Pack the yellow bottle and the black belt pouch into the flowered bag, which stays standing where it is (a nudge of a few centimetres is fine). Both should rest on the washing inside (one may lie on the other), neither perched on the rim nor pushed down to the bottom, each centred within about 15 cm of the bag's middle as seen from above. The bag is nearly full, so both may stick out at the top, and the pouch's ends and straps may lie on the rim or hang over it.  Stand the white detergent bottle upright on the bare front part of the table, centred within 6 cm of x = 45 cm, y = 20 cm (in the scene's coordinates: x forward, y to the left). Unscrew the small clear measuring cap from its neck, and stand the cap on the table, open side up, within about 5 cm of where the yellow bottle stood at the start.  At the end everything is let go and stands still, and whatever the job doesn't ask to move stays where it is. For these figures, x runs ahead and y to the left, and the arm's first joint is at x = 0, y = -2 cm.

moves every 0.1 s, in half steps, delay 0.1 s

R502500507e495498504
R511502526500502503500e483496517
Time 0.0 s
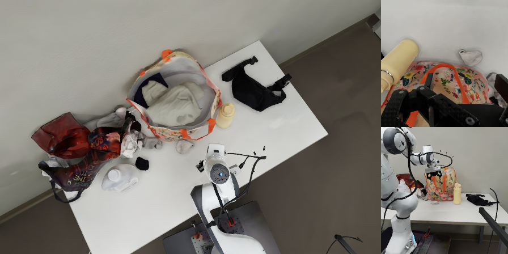C575 R527822297496595532421517441089e562741163

R525506553501504508500e467492538
R541508590502506514500e454490566
R558514623504508518500e447492595
R579522648506510522500e451496623
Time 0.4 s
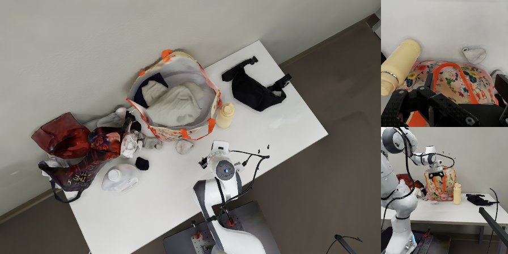C575 R532823304492594533418513444089e558741168

R597532661509512524500e465502641
R612538665512512524500e488510648
R621540656514514525500e509518643
R618536640515514523500e523522627
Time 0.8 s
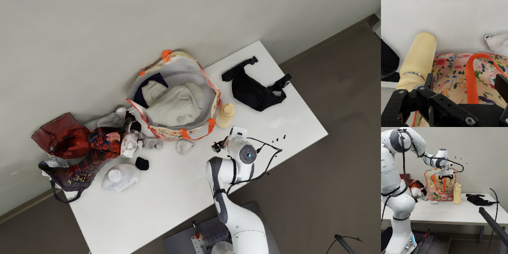C575 R549829325483591539413504452089e554741183

R602528615516512519500e528524603
R574516585513508512500e524520572
R538502556510504507500e517512545
R511490536506500505500
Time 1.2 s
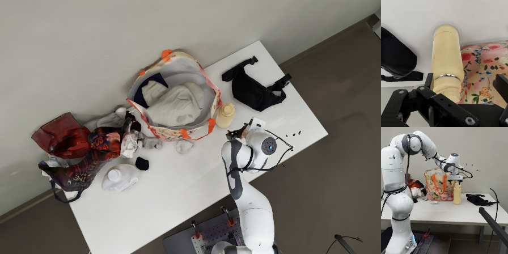C575 R564834337479587544409500458089e557743196

R495484524506498502500
R494484518506498502500
R497488515
R500490513
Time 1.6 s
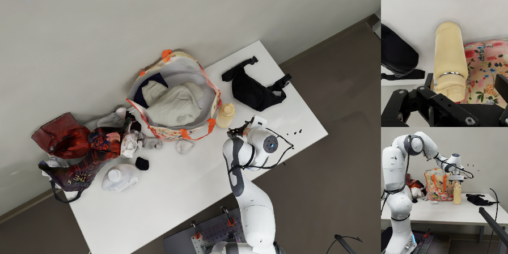C575 R563833338478587545409499458089e558744198

R503492510
R502496507
R501500506
hold
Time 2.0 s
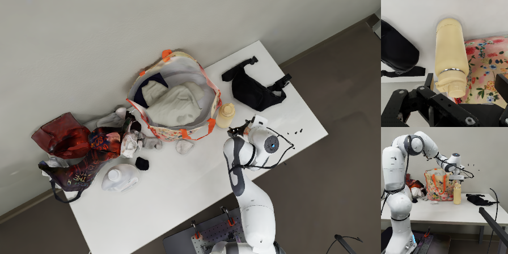C575 R564832339478586546410500457089e558744198

hold
hold
hold
hold
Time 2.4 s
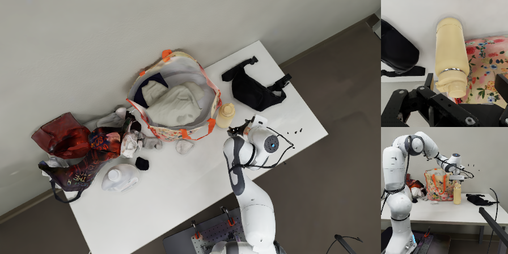C575 R564833340478586546410500457089e558744199

hold
R489506522512506504500
R477516545526514509500
R464532565538520513500
R458548573542524514500
R462556571536522512500
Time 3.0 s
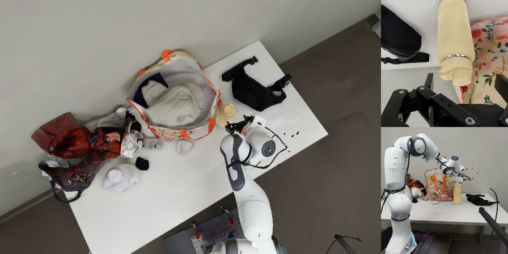C575 R559834350476573564406500466089e558746204

R470556567528518509500
R480548570524512505500
R490538577521510505500
R497532575519508504500
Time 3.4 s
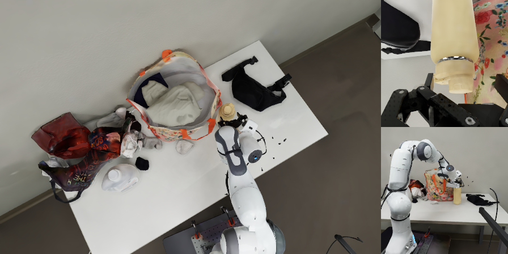C575 R554843357479563575404499474089e559751214

R498528573518508503500
R501518556512504501500
R503506540507502498500
R502498524
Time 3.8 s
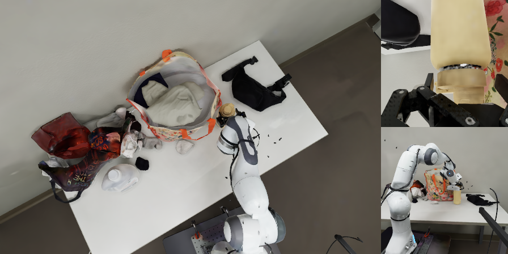C575 R554847365480558579403498476089e562756222

R498492513
R497490508
R499490504
R498494503
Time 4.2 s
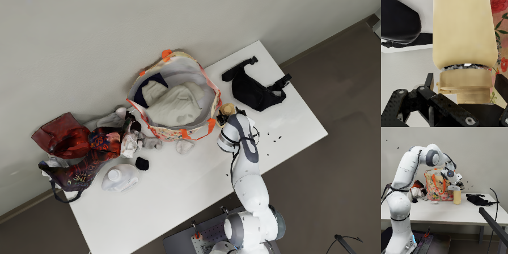C575 R554847366480557580403499477089e562758224

hold
hold
hold
hold
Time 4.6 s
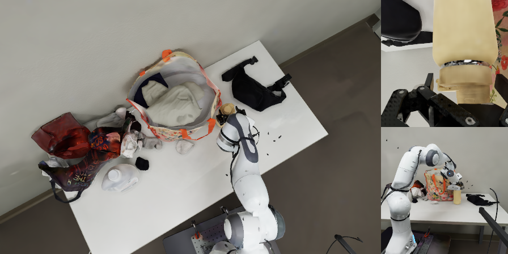C575 R553846366481557580403500477089e562758224

hold
hold
hold
R503500500500500500460
R503500500500500500460
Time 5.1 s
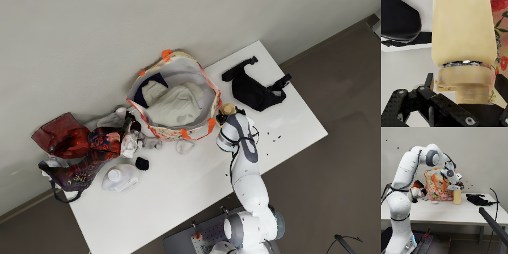C575 R553846366481557580403500477085e562758224

R502500501500500500460
R500500500500500500460
R500500500499500502460
R500500500499500502460
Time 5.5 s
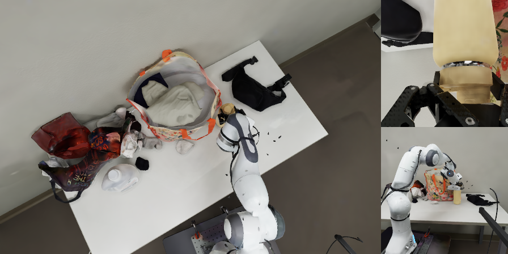C575 R554846366481557580403500477070e562758224

R500500500499500502460
hold
hold
hold
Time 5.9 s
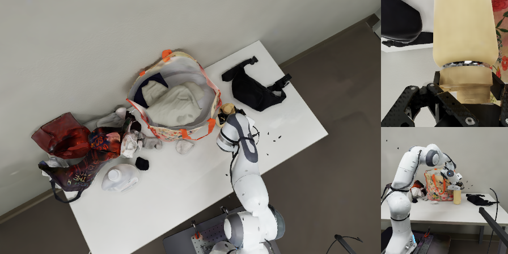C575 R554846367481558580403500477070e562758224

hold
hold
hold
hold
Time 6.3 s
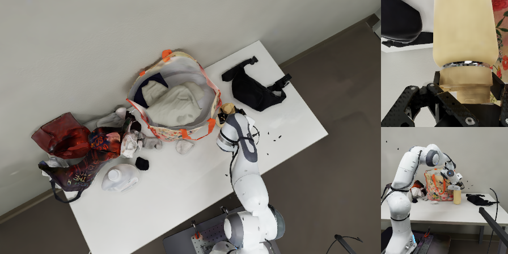C575 R554846367481558579403500477070e562758224

hold
hold
hold
hold
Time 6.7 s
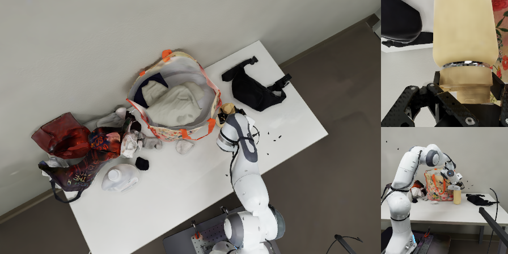C575 R554846367481558579403499477070e562758224

hold
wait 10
R499470494
R500442493500498500490
R502392491502496501490
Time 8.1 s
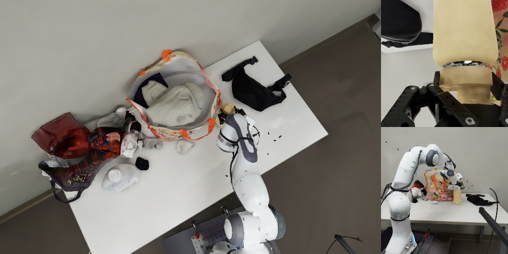C575 R554846366480559578403499476070e562757222

R504340488
R505296484507496500490
R503274475508494503490
R507272468506494502490
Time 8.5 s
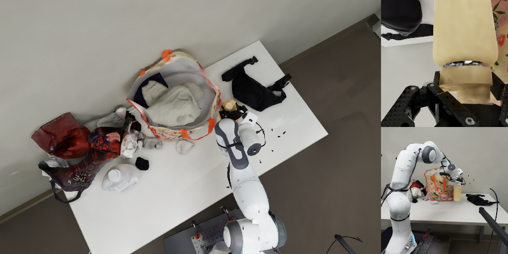C575 R554828366478559578404500473070e560751214

R507276463506494502490
R509282464506496502490
R509286467506496502490
R509286472506496502490
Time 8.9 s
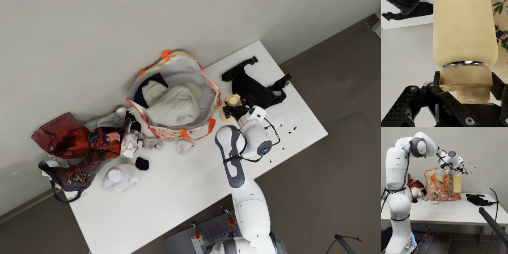C575 R555800361476559577404500471070e556745200

R509282477508494503490
R509276484508494503490
R511272488509494502490
R512272491510494503490
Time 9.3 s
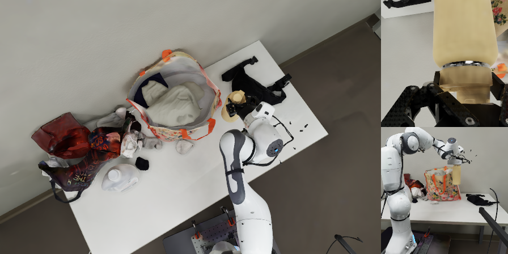C575 R555775356474559576405499468070e555742192

R510270493510494503490
R488276503510492503490
R466280512510490503490
R422312532512490504490
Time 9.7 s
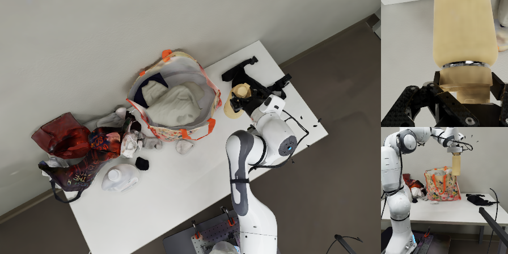C575 R553749353471558576406499465070e554742190

R388340554514488505490
R358388574514488505490
R341420587512486507490
R341442591514488508490
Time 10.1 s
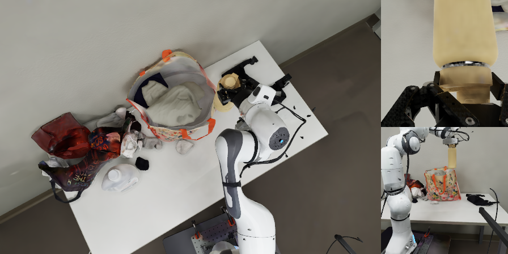C575 R533736357468558575408500461070e554744197

R344446593516488509490
R351448594517490510490
R354448593517492510490
R364460593520494510490
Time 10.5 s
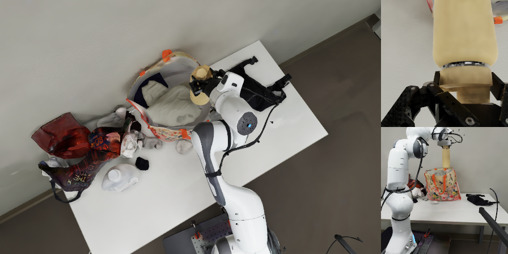C575 R508738366464558573410500456070e551749210

R371472594522494511490
R385490592522496511490
R397502588522496511490
R414512583522498511490
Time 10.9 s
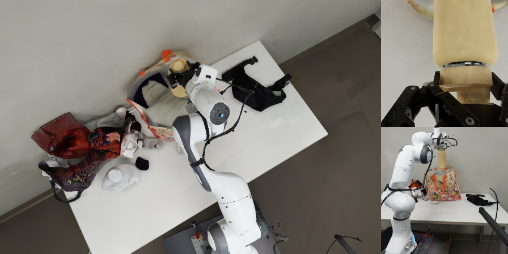C575 R488745376460554574412499453070e546757223

R425518579522500511490
R443508567520502510490
R456496557521502508490
R473482537514502508490
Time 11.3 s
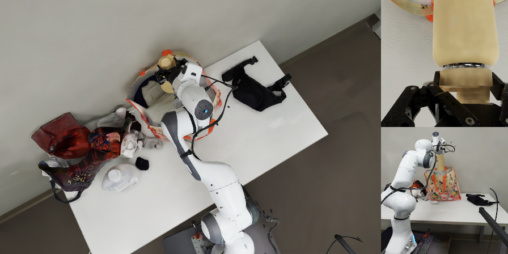C575 R477753385458549577412500452070e541764230

R484478525510502507490
R490476517508502506490
R492474514506502505490
R492474511506502505490
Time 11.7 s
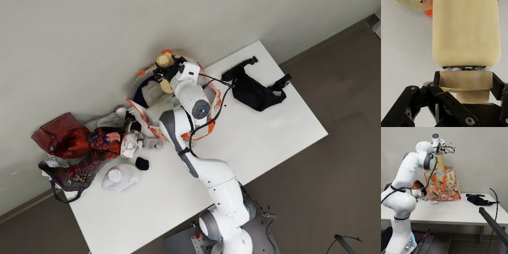C575 R476754386458547577412500452070e539767232

R492476511506502505490
R493474510506502505490
R497474508506500505490
R501476506505500504490
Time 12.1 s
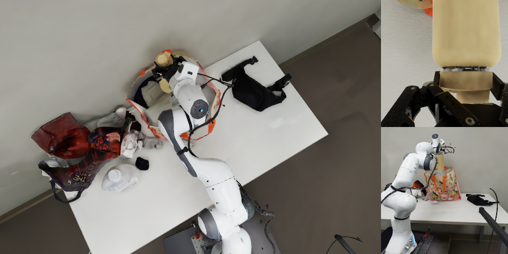C575 R475753387458546578412500453070e538768233

R505478504
R509480502
R510480500
R510484497
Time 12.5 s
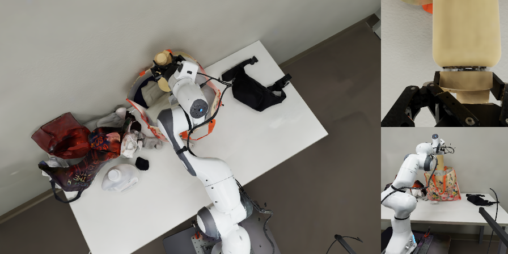C575 R475752388457545579412499453070e538769234

R507490498
R504498498
R502502497
R502504497
